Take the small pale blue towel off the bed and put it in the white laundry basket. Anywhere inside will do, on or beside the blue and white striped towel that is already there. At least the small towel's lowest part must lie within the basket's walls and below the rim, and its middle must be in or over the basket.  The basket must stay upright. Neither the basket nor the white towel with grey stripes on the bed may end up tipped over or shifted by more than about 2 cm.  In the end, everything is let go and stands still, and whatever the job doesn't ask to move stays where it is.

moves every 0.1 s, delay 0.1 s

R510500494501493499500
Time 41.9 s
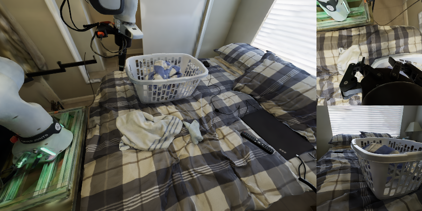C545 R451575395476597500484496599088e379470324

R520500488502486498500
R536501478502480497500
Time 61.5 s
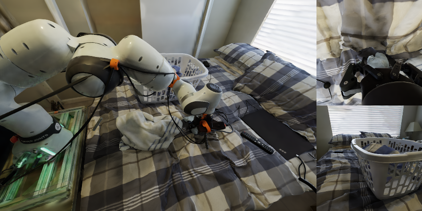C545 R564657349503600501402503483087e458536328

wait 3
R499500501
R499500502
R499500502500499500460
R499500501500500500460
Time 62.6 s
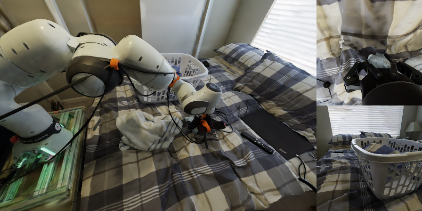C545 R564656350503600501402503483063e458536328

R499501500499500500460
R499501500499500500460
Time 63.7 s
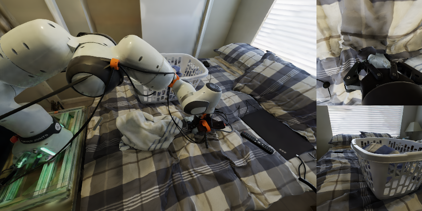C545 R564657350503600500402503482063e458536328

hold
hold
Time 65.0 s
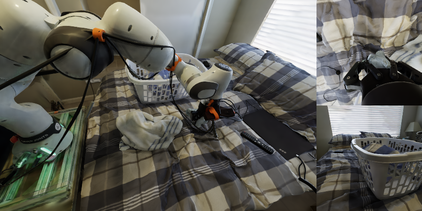C545 R564629350502600498402501482062e453520328

R490442509502500502490
R493464507503500502490
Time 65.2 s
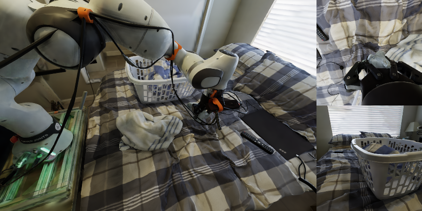C545 R563619351501600497402500482062e451515328

R495481505503500501490
R498492504503500501490
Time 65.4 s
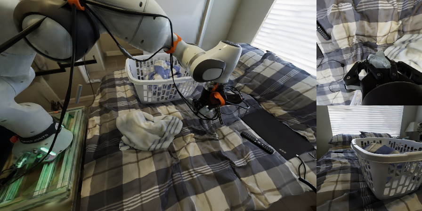C545 R562615352500600497402500482062e450513328

R500497504503500501490
R501496504503500500490
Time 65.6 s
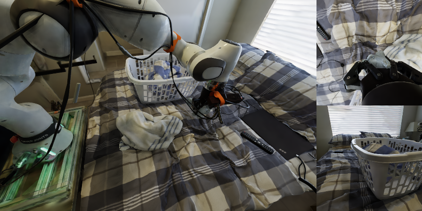C545 R561615352500600497402499482062e449512328

R503494504503500500490
R503494504503500500490
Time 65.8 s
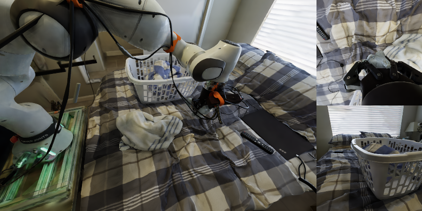C545 R561615352499600498402499482062e449512328

R503494502
R503495501
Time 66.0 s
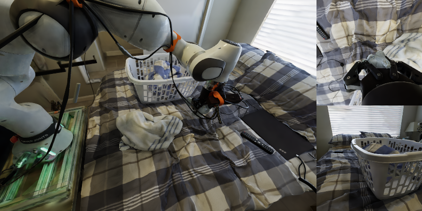C545 R561615353500600499401499483062e449512328

R503497500
R502499500
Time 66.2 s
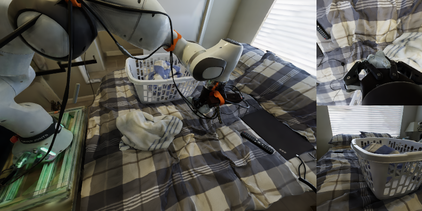C545 R561614353500600500401500483062e449512328

hold
hold
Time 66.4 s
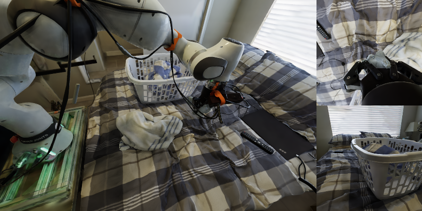C545 R561614353500600500401500483062e449512327

R501502500
R501502500
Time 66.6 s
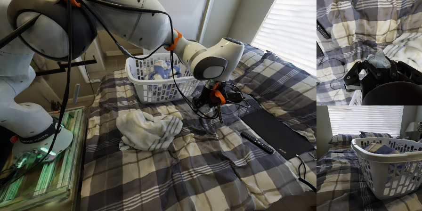C545 R561613353499600500402499482062e449512327

R501502500
R501502500
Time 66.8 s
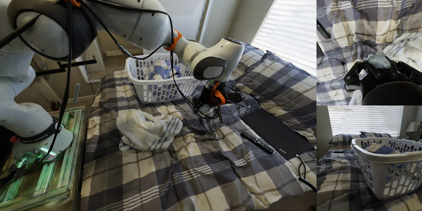C545 R561614353499600500402499482062e449512327

R501502500
R501502500
R501502500
R502501500
hold
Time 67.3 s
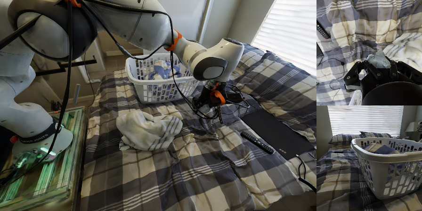C545 R561614353499600500402499482062e449512327

hold
hold
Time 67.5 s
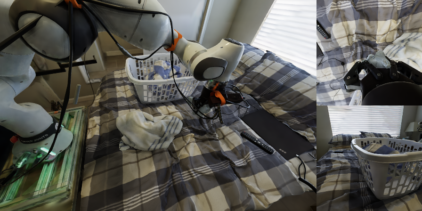C545 R561614353499600500402499482062e449512327

hold
hold
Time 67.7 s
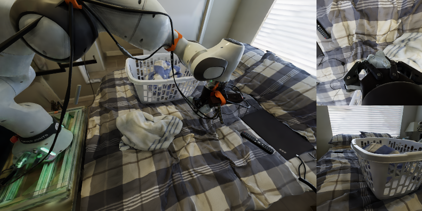C545 R562614353500600500402500482062e449512327

hold
R497489503500506500490
R495477506500512500490
R490459512500518500490
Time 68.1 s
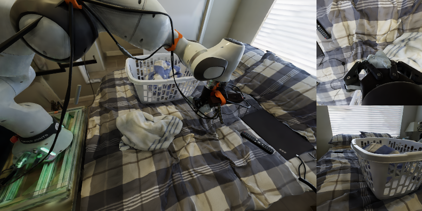C545 R562613353500600501401500484062e449512328

R485444517499521500490
R477429525499523500490
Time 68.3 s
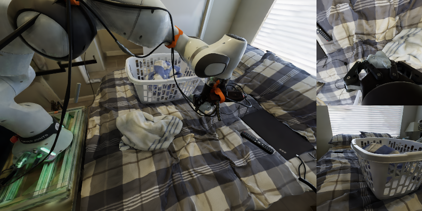C545 R562609355500600502400500492062e448511328

R471421529498524500490
R464422535498524500490
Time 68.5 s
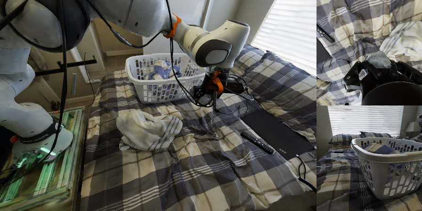C545 R559596361500600502400499505062e445505330

R459427539497524500490
R453439544497524500490
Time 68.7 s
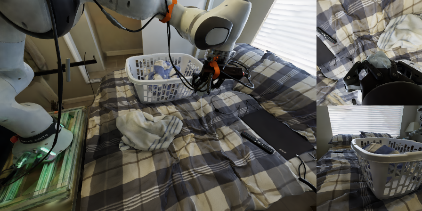C545 R555584368500600502401500516062e441500332

R448449548497525500490
R445462552498525500490
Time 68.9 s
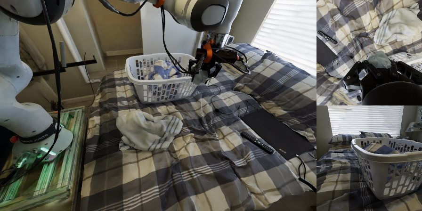C545 R551577374500600502403500524062e437497334

R443471554498525500490
R441482556498525500490
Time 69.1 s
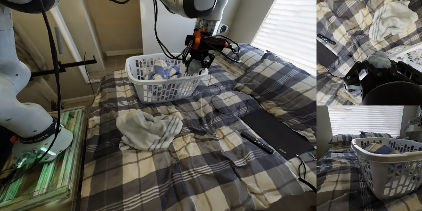C545 R544570384500600502406499535062e433494337

R440490557497525500490
R440497558498525500490
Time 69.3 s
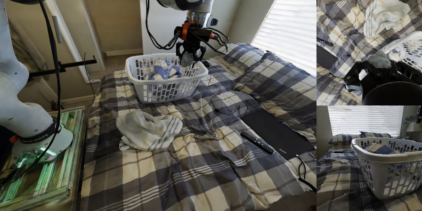C545 R536567395500600502411499545062e429491339

R441500558498525500490
R443508557498525500490
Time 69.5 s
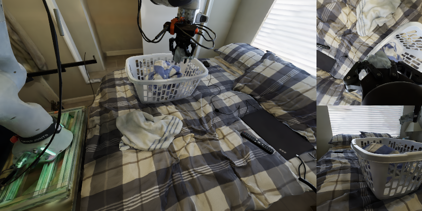C545 R528567406499600502416499555062e426489342

R446514556498525499490
R453533549498525498490
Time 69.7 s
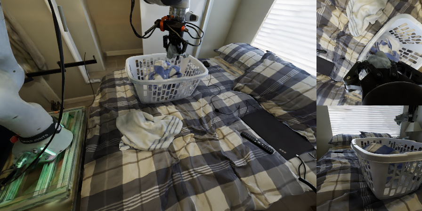C545 R517568418498600501425497566062e423489346

R460549543498524497490
R474568528498521497490
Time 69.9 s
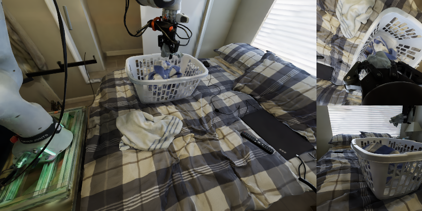C545 R512571425498600502431497572062e421489348

R485581515498518497490
R496582503498512497490
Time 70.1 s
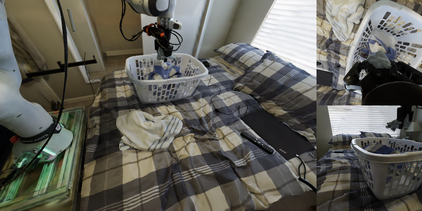C545 R506584432497600502440497580062e422491351

R502577496498508496490
R504562493498504496490
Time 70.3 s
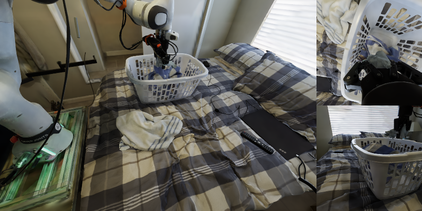C545 R505597433497600502443497582062e424494353

R503549493498503496490
R503533494498502496490
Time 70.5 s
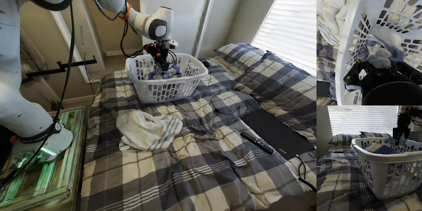C545 R506604432497600502444497583062e426496354

R502522494498502495490
R501512495498502495490
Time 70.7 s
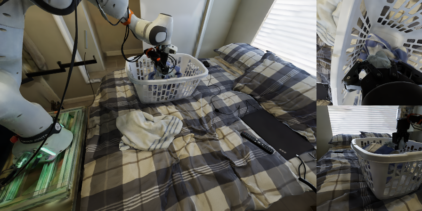C545 R506609432497600502444497583062e427498355

R499507495498501496490
R498505495498501496490
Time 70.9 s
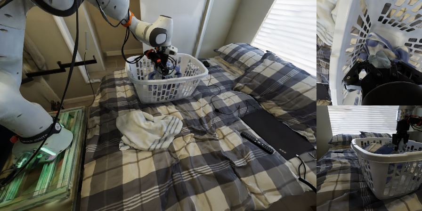C545 R507610432497600502445497583062e427498355

R498505495498501497490
R498505495498501497490
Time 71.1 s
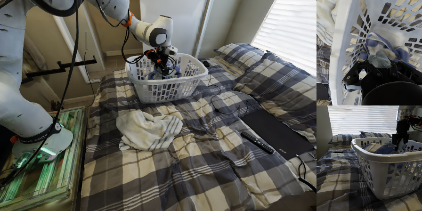C545 R507610432498600502445497583062e427498355

R498505495498501497490
R497504495498501497490
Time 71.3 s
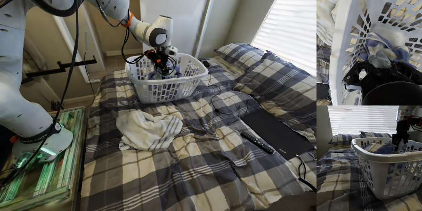C545 R507611432498600502445498583062e427498356

R497502496
R497499496
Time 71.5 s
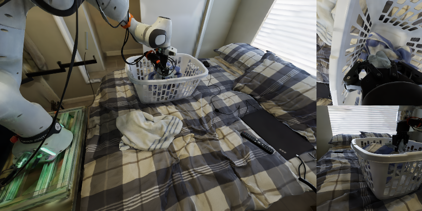C545 R507612432500600501445499584062e427498356

R497497497
R498496497
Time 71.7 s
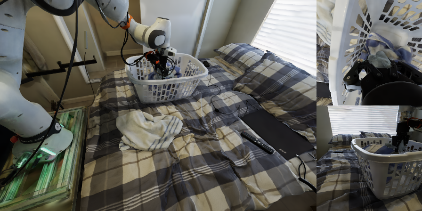C545 R507612432501600500446500584062e427498356

R498497498
R499498499
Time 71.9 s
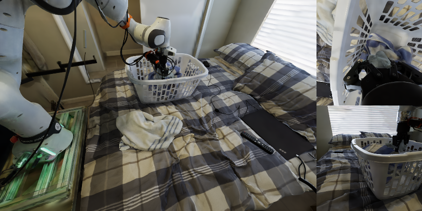C545 R506612431501600500446500584061e426498356

hold
hold
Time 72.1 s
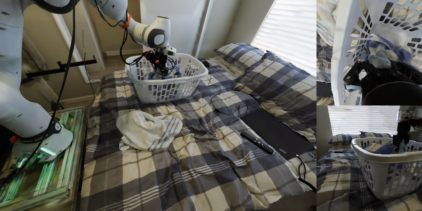C545 R506611431501600500446500584061e426497356

hold
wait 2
R500500501500500500526
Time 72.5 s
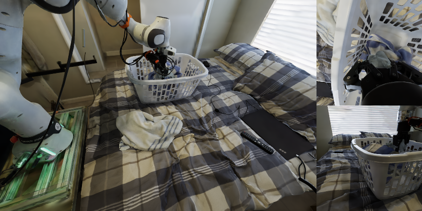C545 R506611431501600500446500584061e426497355

R500500501500500500526
R500500501500500500526
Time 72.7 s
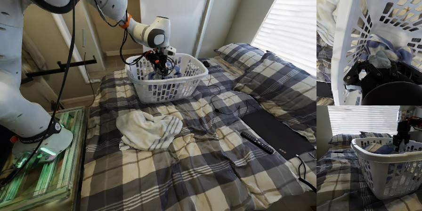C545 R506611431501600500446500584068e426497356

R501500501500500500519
R502500500500500500510
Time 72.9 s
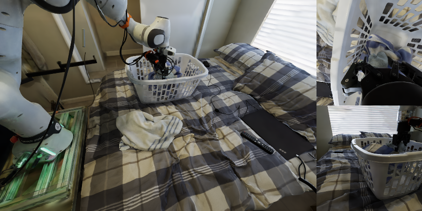C545 R506611431501600500445500584081e426497356

R502500500
R502500500
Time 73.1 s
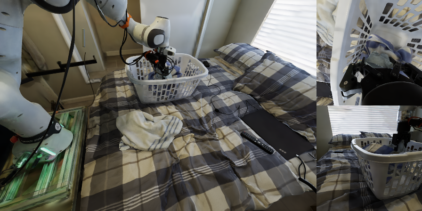C545 R506611431501600500445500584087e426497356

R502500500
R502500500
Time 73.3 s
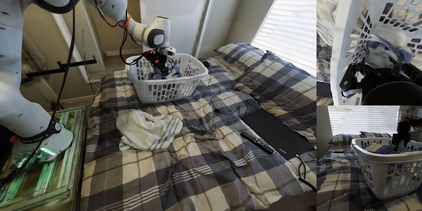C545 R506611431501600500445500584087e426497356

R502500500
R502500500
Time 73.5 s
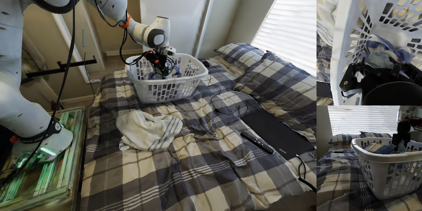C545 R506611431501600500445500584087e426497356

hold
hold
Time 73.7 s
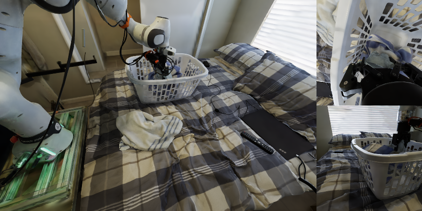C545 R506611431501600500445501584087e426497356

R502489500
R501478501
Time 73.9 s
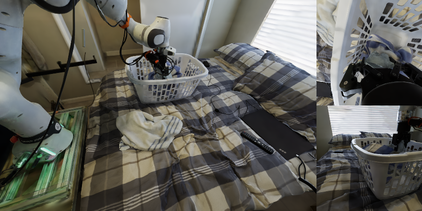C545 R506611431501600500445501584087e426497356

R501459500
R499443499
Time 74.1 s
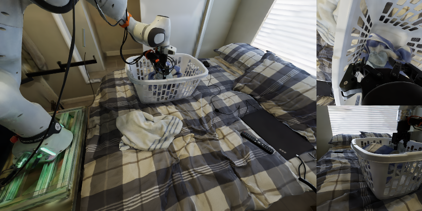C545 R507609431501600500446501584087e426497355

R495428498
R490421498
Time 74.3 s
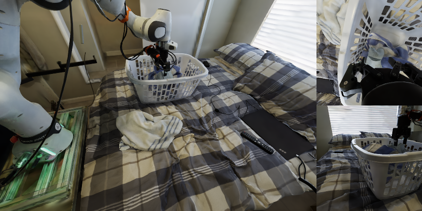C545 R508601431502600500446501584087e424495354

R483424499
R477430501
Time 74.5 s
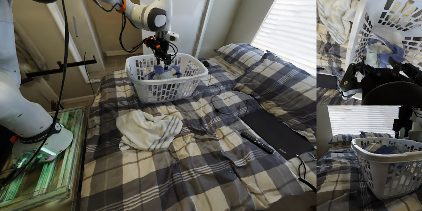C545 R508589431503600499446502584087e421491352

R474446502
R474460503501500503500
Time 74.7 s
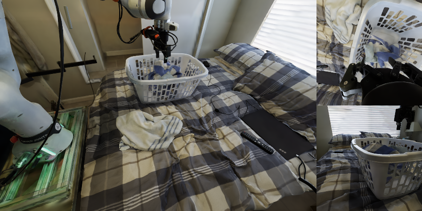C545 R506578431503600499445503584087e418488350

R479478503501500503500
R485491504501500503500
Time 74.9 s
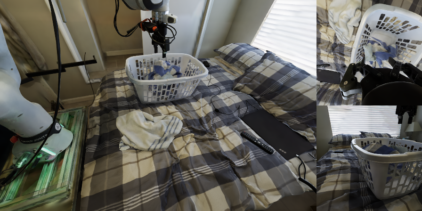C545 R503572431503600499445503584087e416486349

R489499504501500503500
R491502503501501503500
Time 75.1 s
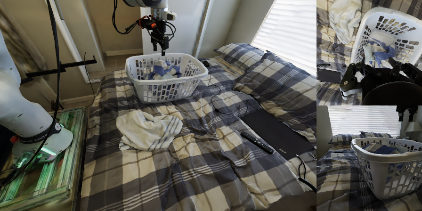C545 R502570431503600499445503583087e415485348

R491502503501501503500
R491502504501501503500
